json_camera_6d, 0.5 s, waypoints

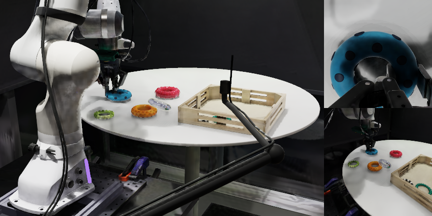R -193 -56 1652, -1 96 29, -90 -14 41, 29. Camera 503, 0 -95 -32
{"arm": {"position": [-0.193, -0.056, 1.652], "rotation": [-0.431, 0.261, -0.864, -0.902, -0.138, 0.409], "gripper": 0.029}}

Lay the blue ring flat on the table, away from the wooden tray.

{"arm": {"position": [-0.194, -0.057, 1.657], "rotation": [-0.447, 0.284, -0.848, -0.894, -0.151, 0.421], "gripper": 0.000}}
